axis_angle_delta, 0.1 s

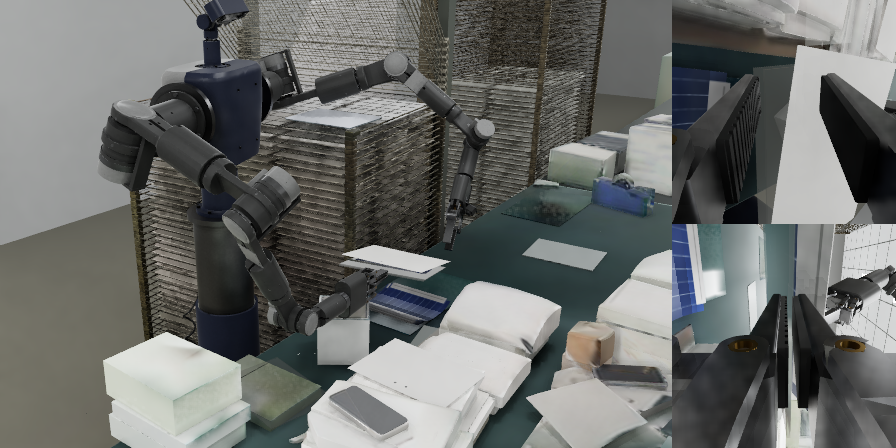R 472 -36 191, 21 98 -4, 1 4 100, 3. L 598 175 220, -3 -75 -66, -3 -66 75, 32. Camera 943 -1677 951, -32 88 -34, 94 34 0

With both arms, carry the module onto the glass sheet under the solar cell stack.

right position: 0.0 0.0 0.0; rotation: -0.83 0.56 0.00 0.1; gripper: 0.0
left position: 1.0 0.1 0.1; rotation: 0.36 -0.47 0.81 0.4; gripper: 3.3
